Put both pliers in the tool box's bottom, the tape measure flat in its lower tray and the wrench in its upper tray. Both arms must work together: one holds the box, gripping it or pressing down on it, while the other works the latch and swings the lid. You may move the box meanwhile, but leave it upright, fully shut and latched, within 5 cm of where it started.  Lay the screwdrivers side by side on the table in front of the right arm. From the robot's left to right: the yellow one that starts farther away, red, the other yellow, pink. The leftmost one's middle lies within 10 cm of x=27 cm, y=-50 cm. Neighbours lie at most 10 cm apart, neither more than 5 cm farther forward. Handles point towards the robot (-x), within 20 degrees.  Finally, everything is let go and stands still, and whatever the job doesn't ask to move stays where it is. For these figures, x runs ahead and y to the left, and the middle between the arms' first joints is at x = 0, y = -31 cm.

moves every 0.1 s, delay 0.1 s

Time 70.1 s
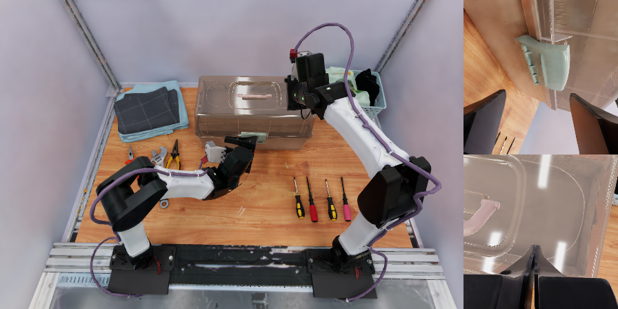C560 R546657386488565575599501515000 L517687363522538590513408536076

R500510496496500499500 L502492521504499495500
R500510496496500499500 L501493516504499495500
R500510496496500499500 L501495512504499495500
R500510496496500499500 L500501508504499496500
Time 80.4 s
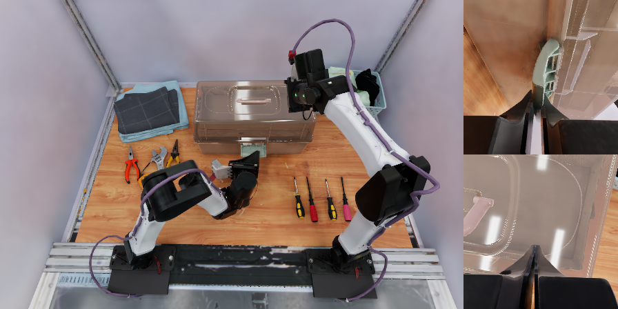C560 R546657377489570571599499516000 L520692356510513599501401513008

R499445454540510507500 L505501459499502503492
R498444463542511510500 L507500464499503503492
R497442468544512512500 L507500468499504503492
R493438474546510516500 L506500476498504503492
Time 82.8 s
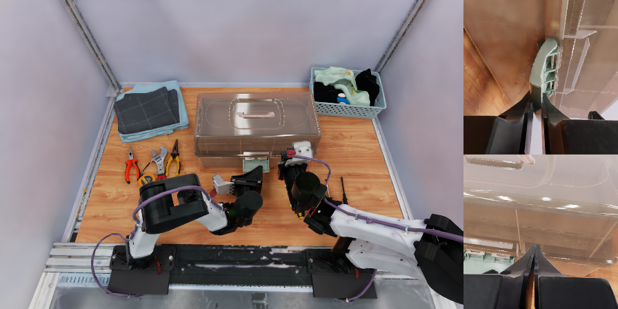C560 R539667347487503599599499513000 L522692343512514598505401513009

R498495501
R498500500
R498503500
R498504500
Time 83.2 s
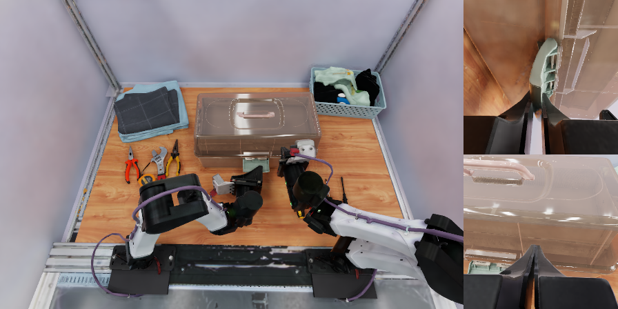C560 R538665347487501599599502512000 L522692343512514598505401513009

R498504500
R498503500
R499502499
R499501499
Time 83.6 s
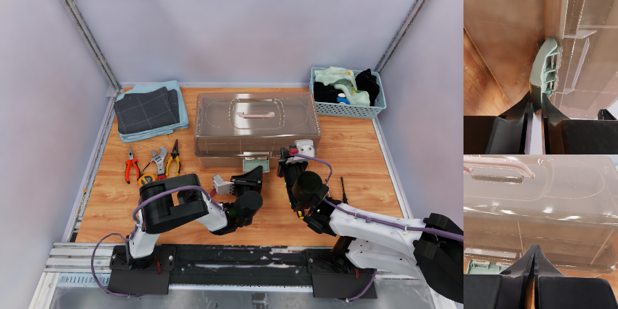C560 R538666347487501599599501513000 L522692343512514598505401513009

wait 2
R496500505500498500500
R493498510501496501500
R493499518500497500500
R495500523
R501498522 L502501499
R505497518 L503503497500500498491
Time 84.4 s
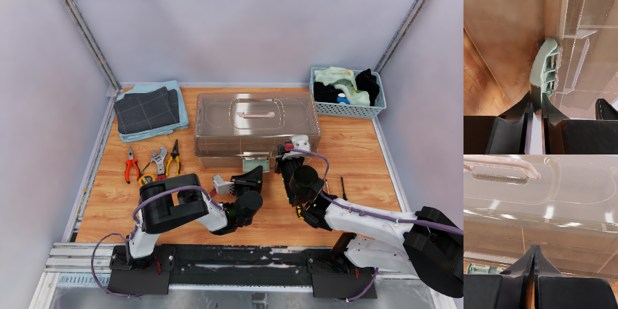C560 R536667352485503599599499515000 L522692344512514598505401513009

R510499514500500501500 L505506493
R513503514498501499500 L507511490499501499491
R512501514497502498500 L506512489
R511498514497502498500 L505514488
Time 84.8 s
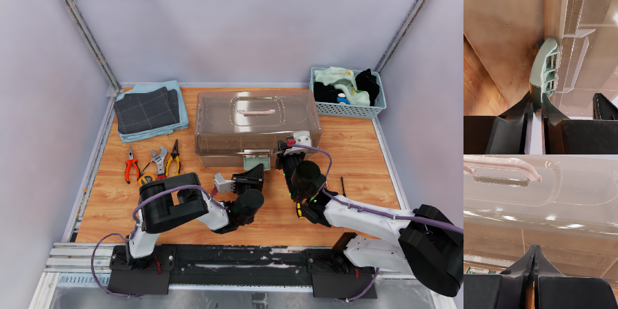C560 R537666354482502598598501518000 L523690345511512599505401512009

R509495515495502497500 L504516487
R509492517495502497500 L503518486498502500491
R509485521495502498500 L502519486498503500492
R509478525495502499500 L502521485497503501492
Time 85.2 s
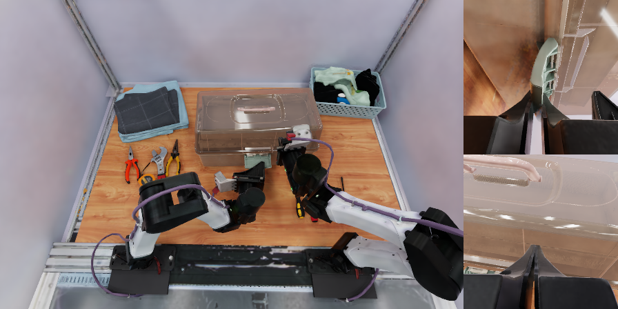C560 R537663357482506598598498519000 L523688346510511599502401511009

R510473531494502500500 L502523483497503502492
R510472534493503500500 L502525482497503503492
R509480535491502499500 L502525482497504503492
R509488535488503497500 L502525483497503503492
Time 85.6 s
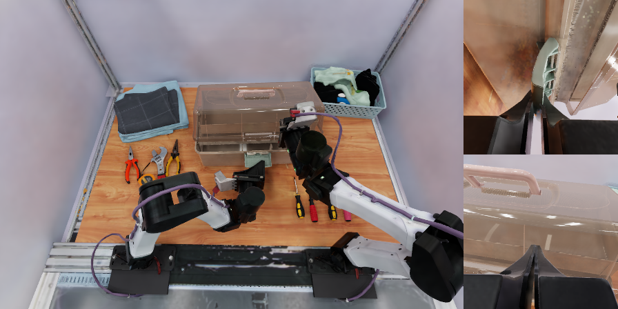C560 R537648366481505598598501519000 L523688346510511599502401510008

R509495536486502496500 L501524484497504502492
R510499537485503496500 L500524486497504502492
R510505538484502496500 L499524488497503502492
R510509538484503496500 L497524489497503502492
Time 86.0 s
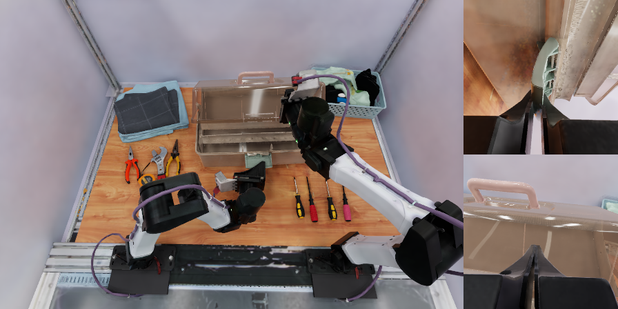C560 R537637378482510598598502518000 L524688345510511599502401511008

R509513539483503496500 L496524490497503502492
R508516540483503495500 L496524491497503502492
R507517540483503496500 L495524492497503502492
R506518539484503496500 L493524494497503502492
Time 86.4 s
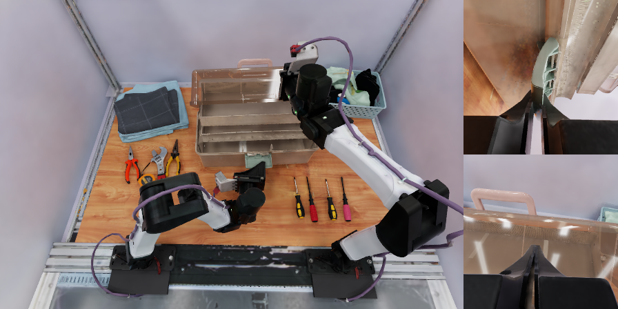C560 R536631391483516597599502516000 L524688345510511599502401511008

R505519534485503497500 L493524494497503502492
R504519528486502497500 L494523494497502502492
R504519522488502498500 L494523494497502503492
R504518518489501498500 L494522495497501503492
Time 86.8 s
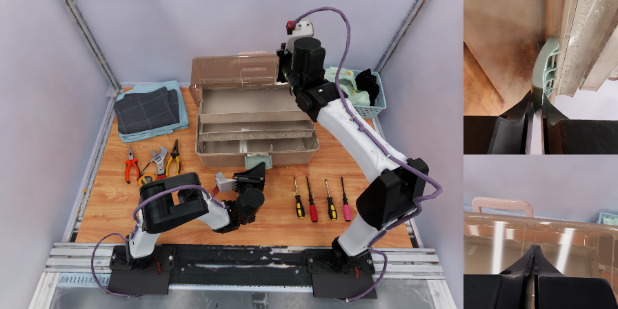C560 R536628402486522597599501514000 L524688345512511599502401511009

R505516511491501498500 L494522495497501503492
R505513505491501499500 L494522495497501503492
R506513499491501498500 L494521495497501502492
R507513497490501498500 L494518496498500502492
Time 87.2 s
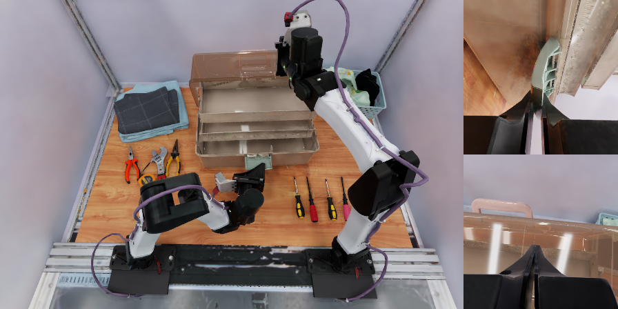C560 R536628404486526596599500514000 L524691344514512598502401512009

R506501498492501499500 L494512499
R505490499495501500500 L495506502
R504479501499502501500 L495506501499498502492
R504474501501502503500 L495506501499498502492
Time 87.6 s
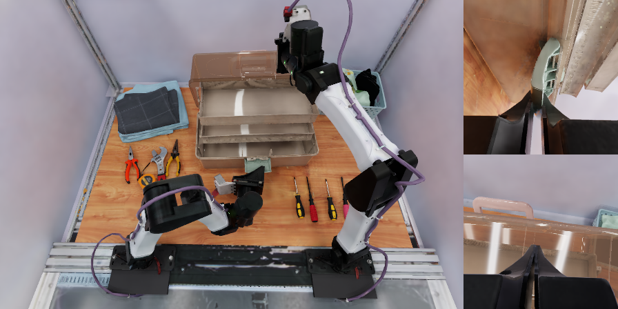C560 R536624404486529595599500515000 L524692343514513598502401512009

R504484502 L495506501499498502492
R506497503 L495506501499498502492
R506509503497502500500 L495506501
R505512503497502500500 L495506501
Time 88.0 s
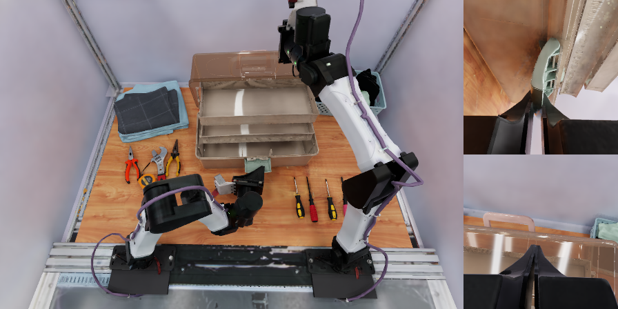C560 R536617403485526595599501515000 L524692343514513598502401512009

R505510504 L495505501
R505509504 L496505501
R504509503 L496505501
R503508503 L496504501
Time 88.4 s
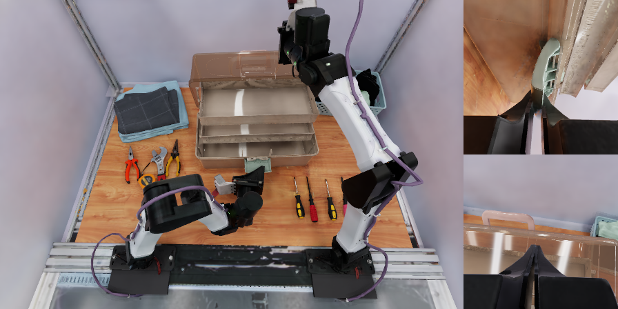C560 R536618403486527595599501514000 L524692343514513598502401513008

R502508503 L496504501
R502504502 L497504501
L497504501
R501498501 L497504501
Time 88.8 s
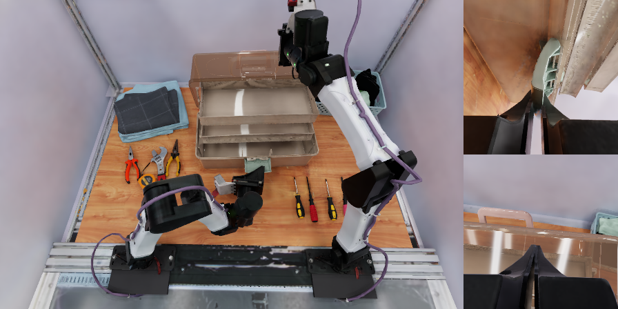C560 R536621404487529595599501514000 L524692343514513598501401513008

R500497500 L497504501
R500496500 L497504501
R500496500 L497504501
R500497500 L497504501
R500497500 L497504501
R500497500 L497504501
R500498500 L497504501
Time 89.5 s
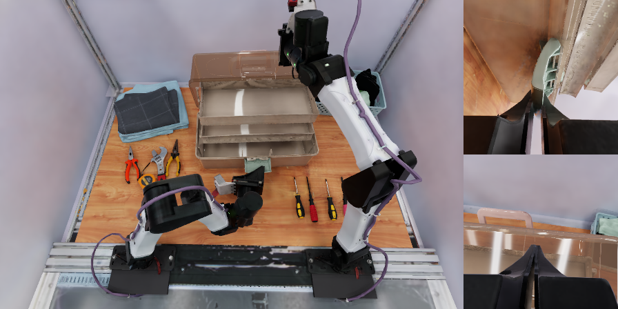C560 R536620404486528595599502514000 L524692343514513598501401513008

L497504501
L497504501
R504501493498501500514 L497504501
R507504486497501500506 L497504501
R515510468493502499509 L497504501
R522512449491503499500 L497504501
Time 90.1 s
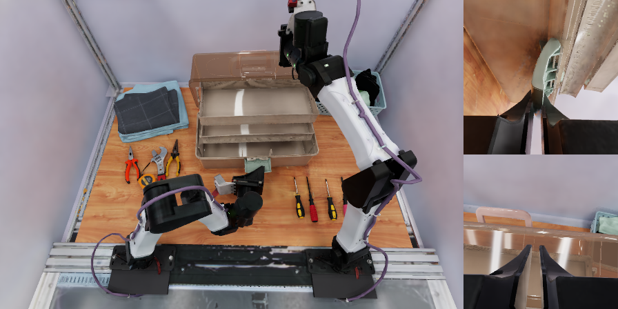C560 R537624403487532594599501513005 L524692343514513598501401513008

R529503433492503500511 L497504501
R532495424493503501507 L497504501
R532494429495502501512 L497504501
R529501436494501501508 L497504501
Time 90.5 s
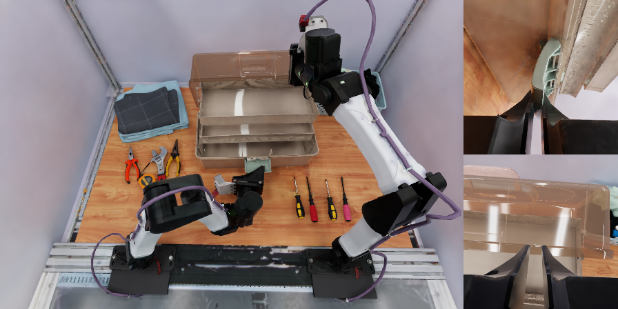C560 R546624383490538592599502510017 L524692343514513598501401513008

R526516456493501500510 L497504501
R523526471492501499505 L497504501
R521534487491500499506 L497504501
R517536496492499499500 L497504501
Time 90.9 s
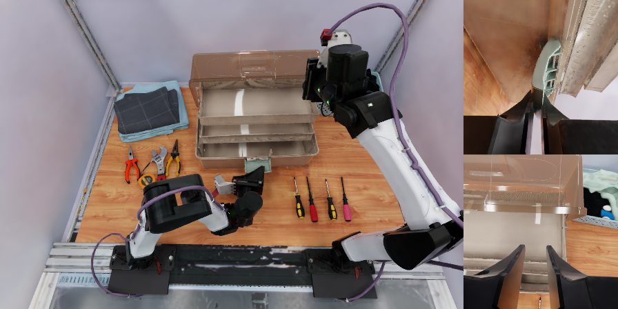C560 R555628373493542591600502506027 L524692343514513598501401513008

R516535503493498500506 L497504501
R516531507495498500500 L497504501
R516530509496498501505 L497504501
R517531510496498500500 L497504501
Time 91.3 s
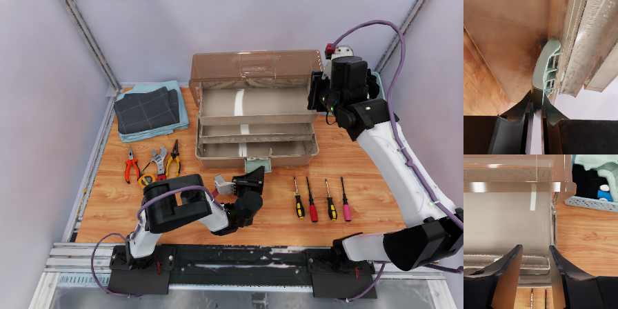C560 R562640375497549587600502502033 L524692343514513598501401513008

R512529508495497499500 L497504501
R509525507495497499500 L497504501
R501515505497496499500 L497504501
R498509502498496499500 L497504501
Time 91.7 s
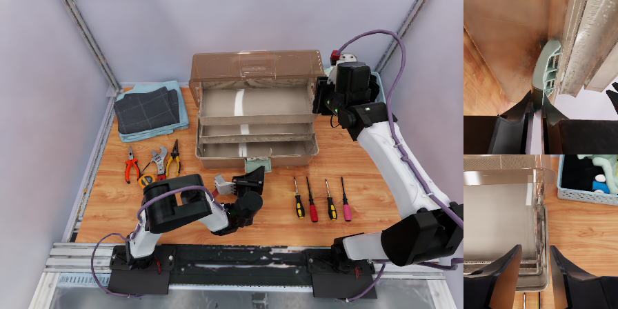C560 R567647377499553585600502500034 L524692343514513598501401513008

R496505500499496500500 L497504501
R496504500499496500500 L497504501
R496504500499496500500 L497504501
R496505499499496499500 L497504501
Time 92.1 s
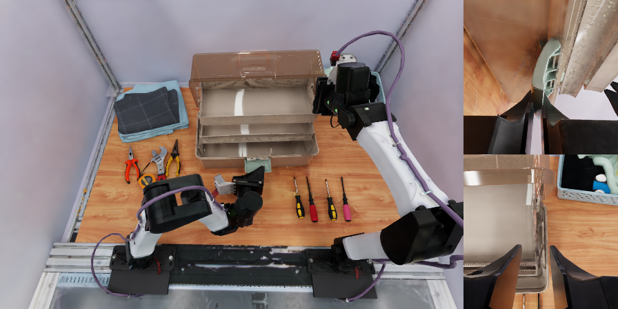C560 R567647377498553585600503501034 L524692343514513598501401513008

R497505499499497499500 L497504501
R498503499 L497504501
L497504501
L497504501
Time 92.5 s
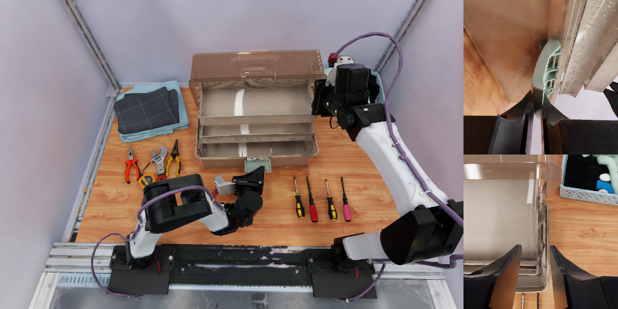C560 R566649377496553584600502503034 L524692343514513598501401513008

L497504501
L497504501
L497504501
R499500507501500501500 L497504501
R498501513503500501500 L497504501
R497507517 L497504501
R497511519502500500500 L497504501
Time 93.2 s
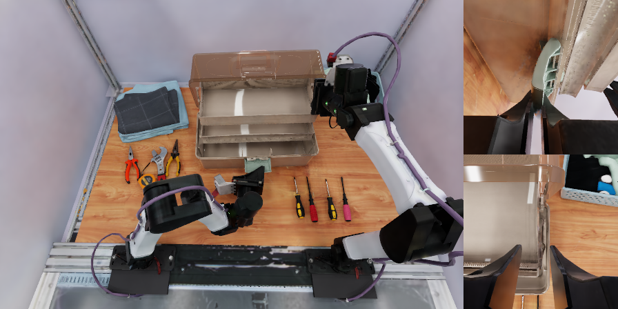C560 R566650379496553585600502504034 L524692343514513598501401513008

R498515513500500500500 L497504501
R500518507498500500500 L497504501
R501513502 L497504501
R501507501 L497504501
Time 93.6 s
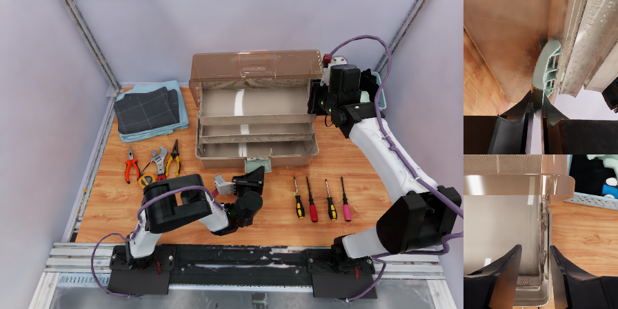C560 R565655382496554584600502504034 L524692343514513598501401513008

R501502501 L497504501
R501501501 L497504501
R501502501 L497504501
R501502500 L497504501
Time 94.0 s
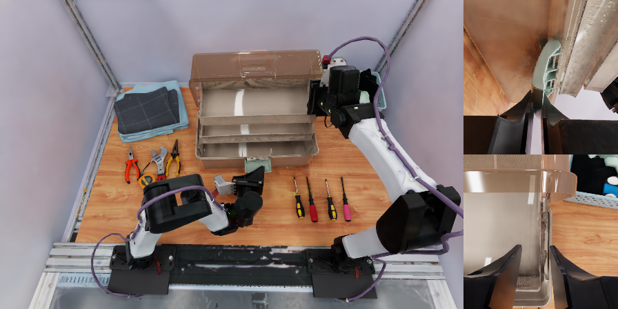C560 R565655382496554584600502504034 L524692343514513598501401513008

R501502500500501500466 L497504501
R501502500500501500466 L497504501
R501501500500501500477 L497504501
R497501500 L497504501
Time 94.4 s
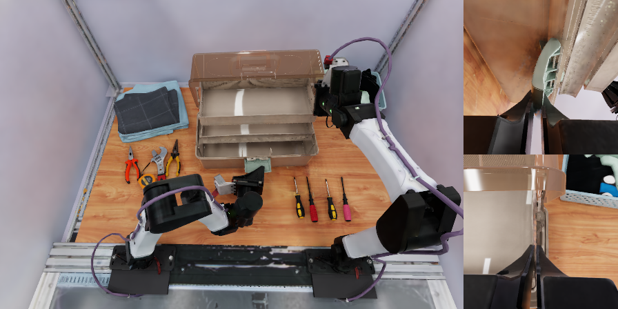C560 R567655382497554584600501502003 L524692343514513598501401513008

R497501500 L497504501
R497501500 L497504501
R497500502499500500498 L497504500
R498499505498500500498 L498504500
R497494513 L498504500500500502492
R497490520 L498504500
R496487530 L498504499500501502492
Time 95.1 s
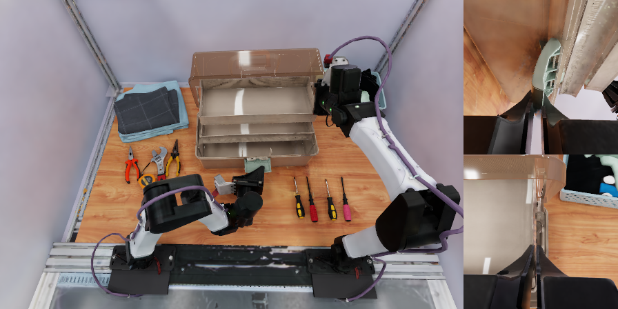C560 R567654384498555584600501502003 L524692343514513598501401513008

R496486536499501500498 L498503499
R496489541 L497503498
R496492541 L496503498500502502492
R496499538497500500498 L496503498500502502492
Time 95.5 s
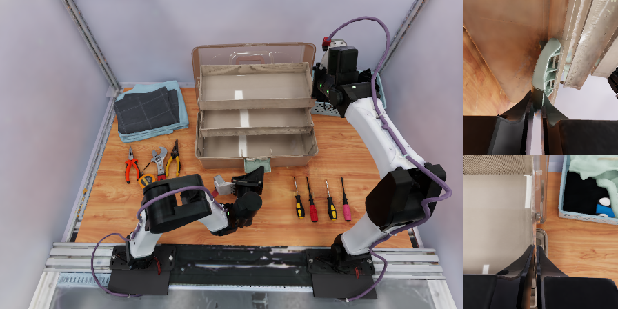C560 R566649398499552586600501500003 L523692343515512598501401512008

R497503535496500500498 L496503498499502502492
R498507532495500500498 L496503499499502502492
R498510531495500500498 L496503500499502503492
R498512528495500500498 L495503500499502503492
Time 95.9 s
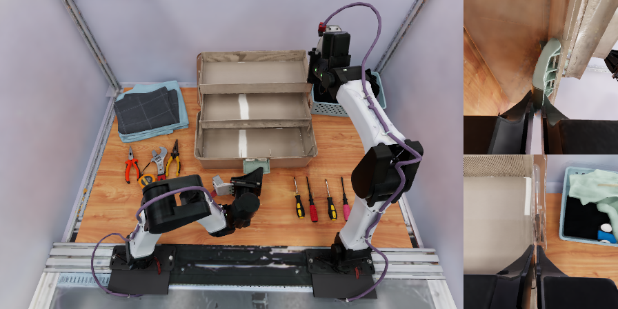C560 R565650414500550587600501499003 L522692342516512598501401512008

R498513525495500500498 L495503501499502503492
R498512519495500500498 L495503501499502503492
R498511516496500500498 L495504502499501503492
R498508509496500500498 L495504503
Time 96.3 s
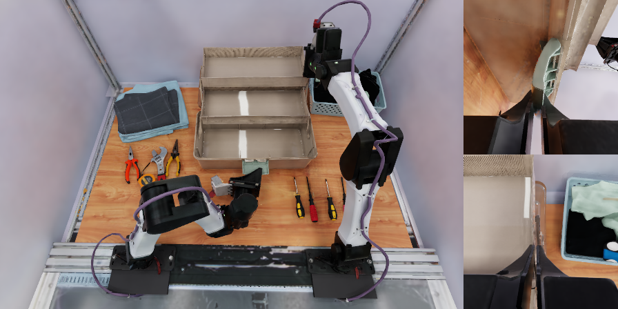C560 R565656424501551586600501498003 L521692341517512598501401512008

R498505505496500500498 L496504503
R498505504 L496504503
R498505504 L496504503
R497504504 L496504503
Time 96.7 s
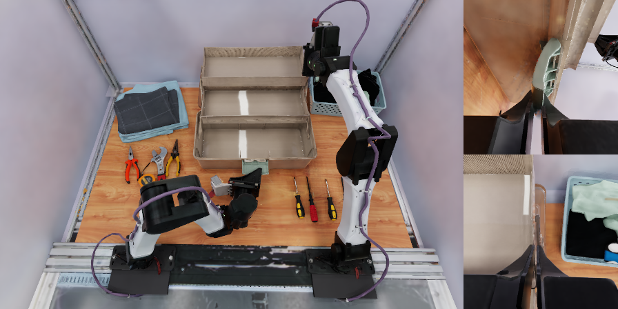C560 R565656424502553585600501498003 L521692341517512598501401512008

R498504504 L496504503
R498504504499499501524 L496504503
R498504504500499501524 L496504503
R498503504500499501521 L496504503
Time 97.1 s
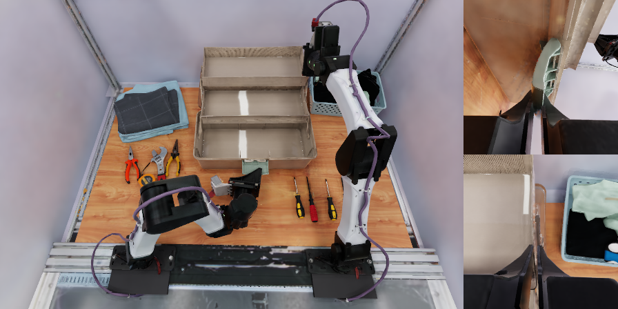C560 R565659425501555584600501498024 L521692341517512598501401512008

R499495501 L496504503
R500490497 L496504503
R501490497 L496504503
R501491497 L496504503
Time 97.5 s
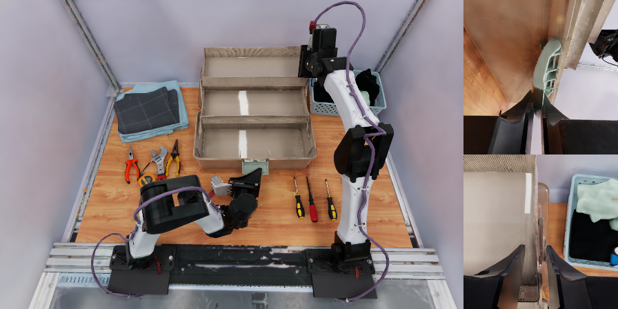C560 R564660426500555584600502499026 L521692341517512598501401512008

R501491497 L496504503
R501493497 L496504503
R501494497 L496504503
R501494498 L496504503
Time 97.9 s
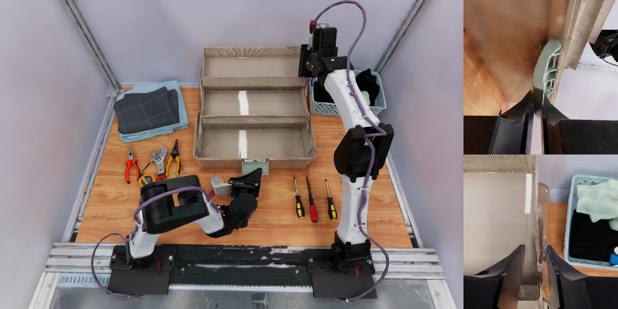C560 R564659426500555584600502499026 L521692341517512598501401512008

R501494498 L496504503
R501493498 L496504503
R501493499 L496504503
R501494499 L496504503
R501494499 L496504503
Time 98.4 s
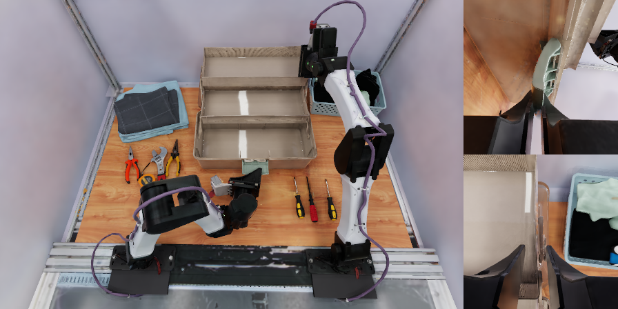C560 R564659426500555584600502499026 L521692341517512598501401512008

R501496499 L496504503
L496504503
L496504503
R501504501 L496504503
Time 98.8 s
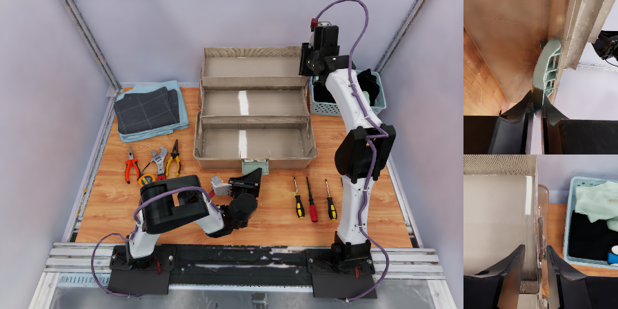C560 R564657425500554584600502499026 L521692341517512598501401512008

R500505501 L496504503
R500504501 L496504503
R500504501 L496504503
R500504501 L496504503
R500504501 L496504503
R500504501 L496504503
R499504500 L496504503
R498504500499499500500 L496504503
R498504500 L496504503500500503540
R498504500 L496504503500500503540
R498504500 L497501503500500501540
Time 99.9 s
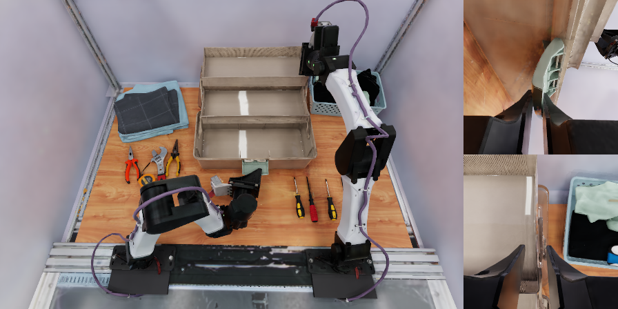C560 R564657425500554584600502499026 L520697340518517597510402515046

R498504500 L502485506502499494521
R498504500 L503484505502499493516
R498504500 L504481506503499491510
R499504500 L505477506504498489500
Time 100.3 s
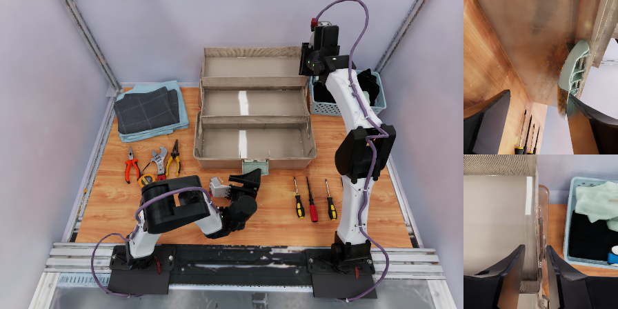C560 R564657425500554584600502499026 L519700340518519597515403516066

R499504500 L505478506503498489500
R499504500 L505478505503499489500
R500503500 L505479497503500490500
R500503500 L505479490502502492500
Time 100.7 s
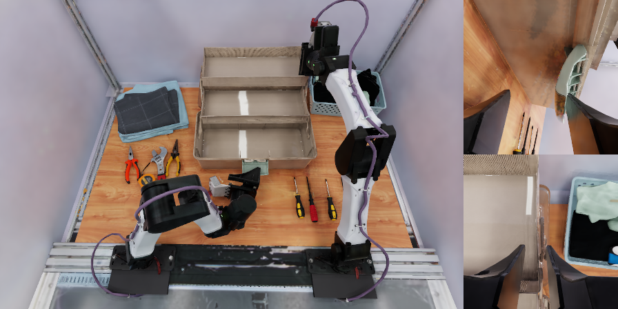C560 R564657425499554584600502499026 L519698341518518597513402516066

R500503500 L503491475498506500500
R500503500 L499502461495509508500
R500503500 L483506461490509514500
R500503500 L466508470487507519500
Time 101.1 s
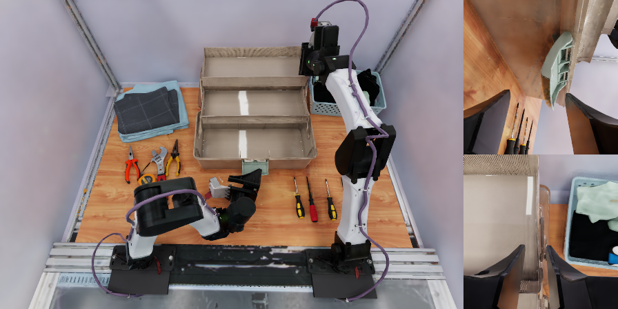C560 R564657425499554584600502499026 L520696334524520595516403517066

R500503500 L451505483485503522500
R500503500 L445505488484502523500
R500503500 L441513489483502527500
R500502500 L436522488481503531500
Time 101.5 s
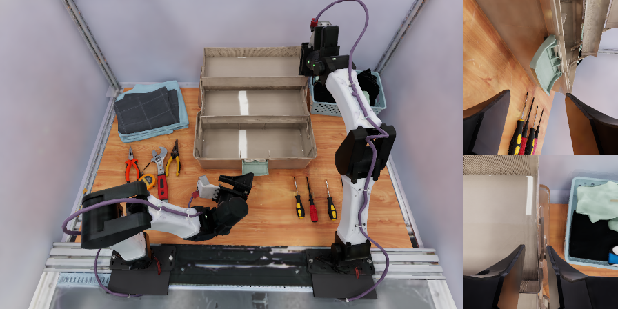C560 R564657425499554584600502499026 L508689331523532592528408526066

L431525486479504534500
L428523484477504535500
L424517483476506537500
L424511482476507537500
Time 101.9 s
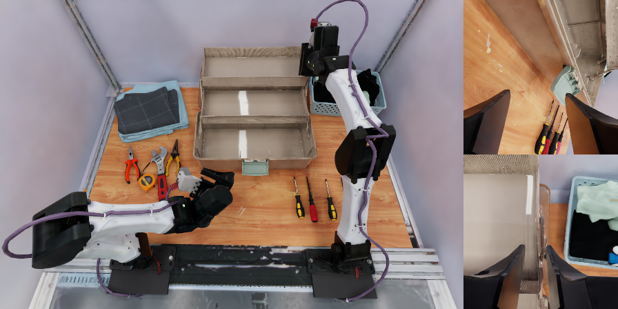C560 R564657425499554584600502499026 L489690330513552584549423540066

L424500487476508536500
L424495489477508535500
L426493496479508534500
L430492501481509532500
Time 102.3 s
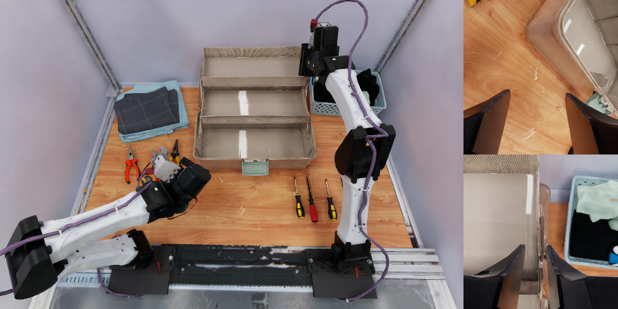C560 R564658425499554584600502499026 L467685331497567574566446552066

L431500508483509530500
L431505514486509527500
L429517516486507525500
L429524517486505524500
